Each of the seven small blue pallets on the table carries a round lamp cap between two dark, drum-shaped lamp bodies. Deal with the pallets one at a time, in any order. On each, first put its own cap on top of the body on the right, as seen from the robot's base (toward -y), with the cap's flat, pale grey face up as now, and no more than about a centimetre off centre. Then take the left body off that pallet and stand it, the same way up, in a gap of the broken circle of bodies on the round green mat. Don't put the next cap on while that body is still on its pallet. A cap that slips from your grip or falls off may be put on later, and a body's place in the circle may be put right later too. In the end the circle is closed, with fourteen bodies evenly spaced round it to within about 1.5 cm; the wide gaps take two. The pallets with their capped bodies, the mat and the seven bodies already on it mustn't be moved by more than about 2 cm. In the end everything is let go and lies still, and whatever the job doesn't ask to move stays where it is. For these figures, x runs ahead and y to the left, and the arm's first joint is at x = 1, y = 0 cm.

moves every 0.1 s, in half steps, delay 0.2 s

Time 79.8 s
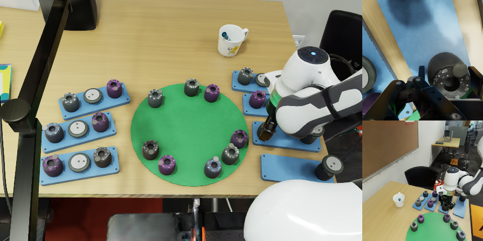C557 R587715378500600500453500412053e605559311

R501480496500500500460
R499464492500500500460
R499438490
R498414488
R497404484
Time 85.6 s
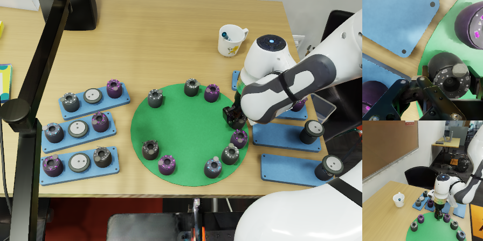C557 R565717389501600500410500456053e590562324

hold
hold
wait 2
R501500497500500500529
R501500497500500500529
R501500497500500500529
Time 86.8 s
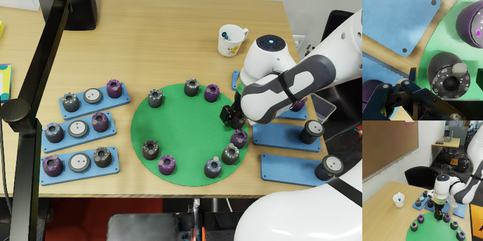C557 R565716390501600501411501455082e590561323

R540426499496448499500
R551442500494444500500
R551458502492442501500
R553470506492442501500
R553476514492442501500
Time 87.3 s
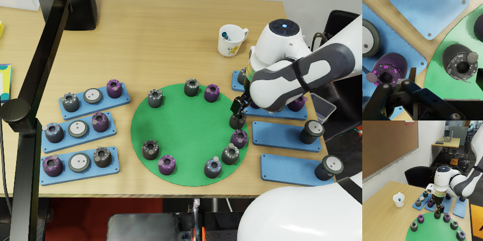C557 R572705394501600503427503431082e595556318

R551482521494442500500
R548488524492442503500
R549496526493442504500
R549500526493442504500
R549502528494442506500
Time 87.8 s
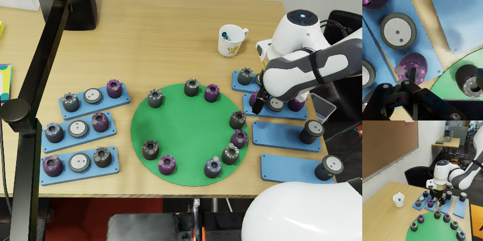C557 R583701397503600502457503410082e600556314

R549504528494442506500
R548504528494444506500
R530502521494460506500
R526504521494464506500
R523504518494466506500
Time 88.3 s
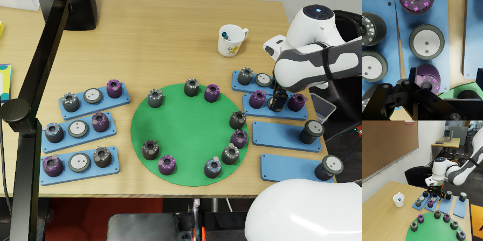C557 R593702402503600502489503401082e605561312

R522502516496466506500
R519502513496472506500
R516504509496476506500
R513506506494478506500
R511508507494478506500
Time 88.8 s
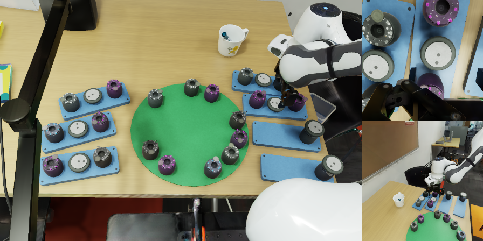C557 R598702405503600502507502400082e606565312

R511510507496478506500
R511510507496478506500
R508508504496482506500
R503504503496488506500
R500500500496492506500
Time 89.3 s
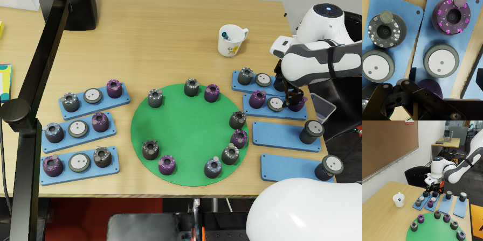C557 R601704406503600502518501402082e607568312

R499498498496494506500
R499496498496496506500
R499496498496496506500
R499498498497498505500
hold
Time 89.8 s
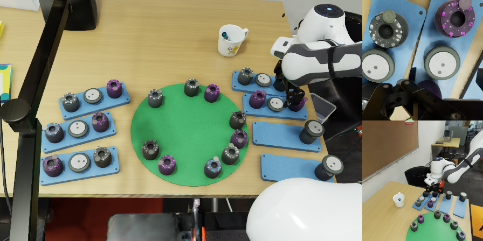C557 R601704407502600501521501402082e608569312

R495502497
R496500499
R496498499
hold
hold
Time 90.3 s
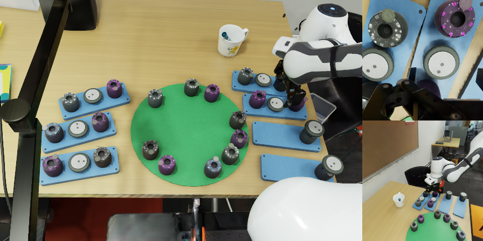C557 R601705406500600501522501402082e609571312

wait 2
R503528503
R504558507
R504560507
R502570506
R499572504
R503552508
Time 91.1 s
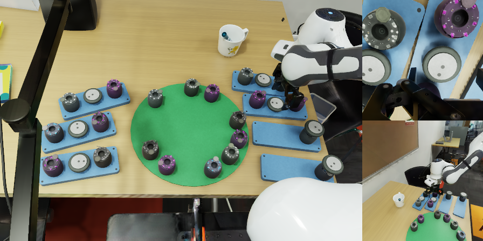C557 R600710406499600499521499402082e608574313

R506536511505498496500
R507518515507496496500
R510510516507496496500
R507508515506496494500
R506508513507498496500
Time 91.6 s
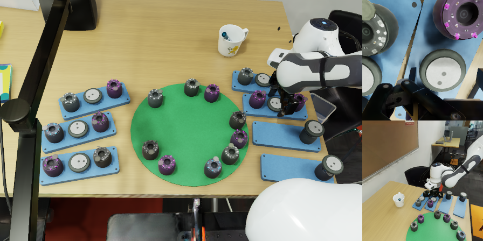C557 R600716405498600497521498402082e608579314

R503508509505498496460
R502506506503500497460
R501502502501502497460
R501500502502502499460
R500498500500502500460
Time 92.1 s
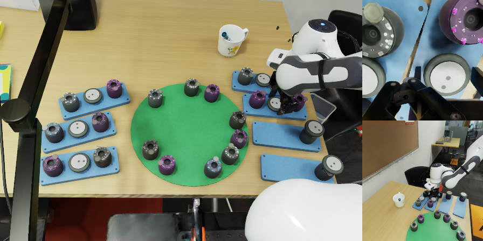C557 R600717406500600500523500403061e607579315

R500498500500502500460
R498480494500502500460
R497464491
R496438489
R494416483
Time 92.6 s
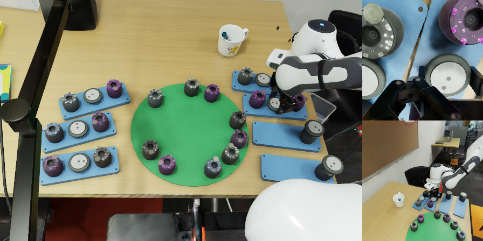C557 R601717407500600501522501402061e607578315

R494408481
R495408474
R497428473494500502490
R495444472491500503490
R492464471491500503490
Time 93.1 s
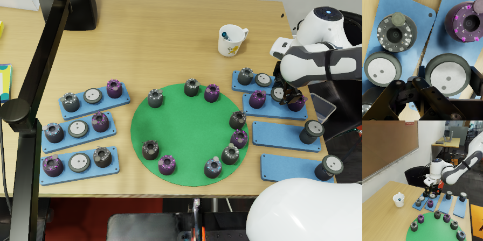C557 R601705410501600505522504402061e608572313

R490474470491500503490
R489482468491498503490
R491482467491500503490
R491482467491500503490
R494482468491500503490
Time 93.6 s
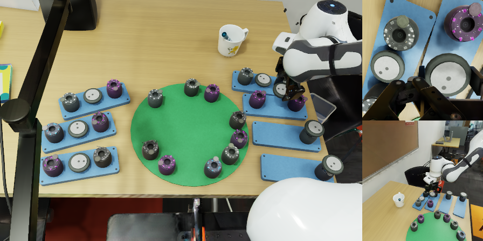C557 R601703410502600504522504402061e608569312

R494482475492498503490
R496484482
R499490490
R499496496
hold
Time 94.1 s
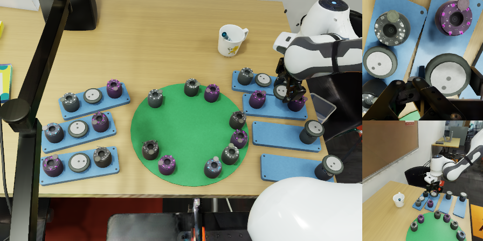C557 R601700407501600500521500402061e608567311

R499504503
R499504504
R501504504
R501504504
R501504504
